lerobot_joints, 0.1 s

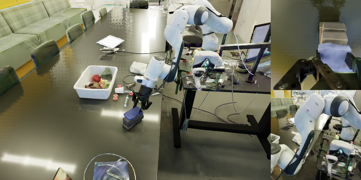R joints 45 57 5 -88 -32 171 25, 493 612 97, 32 32 -89, -78 63 -5, 52. Camera 386 1437 833, 12 -81 -58, -99 -14 0
{"j1.pos": 44.6, "j2.pos": 57.3, "j3.pos": 4.9, "j4.pos": -88.4, "j5.pos": -32.2, "j6.pos": 171.0, "j7.pos": 25.1, "grip.pos": 59}

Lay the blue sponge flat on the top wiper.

{"j1.pos": 44.3, "j2.pos": 56.8, "j3.pos": 5.3, "j4.pos": -89.1, "j5.pos": -32.2, "j6.pos": 170.9, "j7.pos": 25.0, "grip.pos": 13}
